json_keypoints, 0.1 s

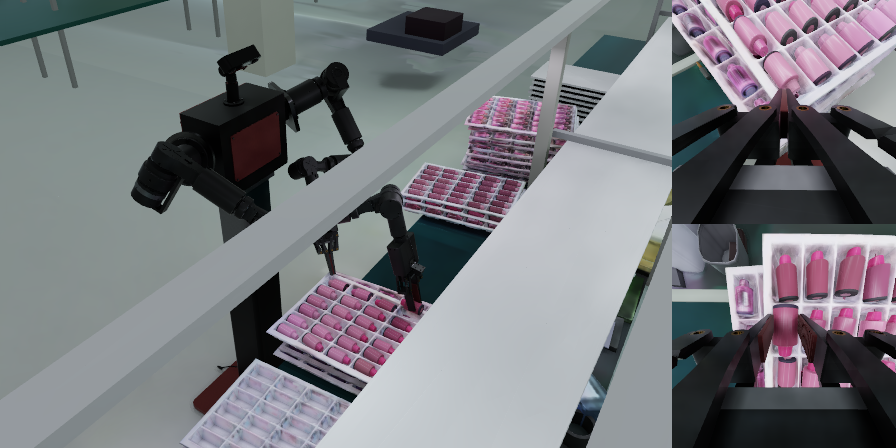R 657 -76 246, 28 1 -96, 1 -100 0, 31. L 341 -46 209, 50 -37 -78, -59 -81 0, 0. Camera 1195 -1307 1435, -46 69 -56, 83 55 0
{"right": {"points": [622.9, -76.8, 361.3, 656.6, -50.8, 246.3, 657.1, -101.4, 246.1]}, "left": {"points": [280.7, -1.9, 302.4, 335.3, -54.3, 208.7, 347.1, -38.2, 208.7]}}

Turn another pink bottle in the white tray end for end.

{"right": {"points": [622.7, -76.1, 359.8, 656.1, -52.1, 244.6, 656.7, -98.6, 244.5]}, "left": {"points": [281.6, -0.7, 301.8, 335.1, -51.9, 206.8, 346.9, -35.7, 206.9]}}
